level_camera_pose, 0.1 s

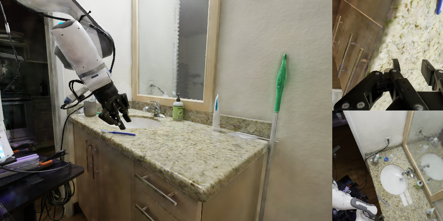R -147 144 586, 37 86 36, 30 -47 83, 39. Camera 240, 0 16 99, 100 -2 0
R463536396537586536530453583039

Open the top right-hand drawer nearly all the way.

R465542380546576545539437567030
